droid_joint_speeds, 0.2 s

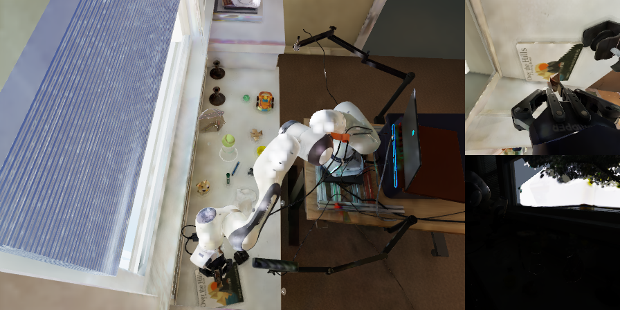R joints 27 53 24 -68 10 132 -69, 543 626 113, -12 49 -86, -97 -25 0, 20. Camera 473 728 1394, 4 -46 -89, -100 -7 0

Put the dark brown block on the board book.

[0.05, 0.09, -0.02, 0.14, -0.03, -0.04, 0.02, 1.00]
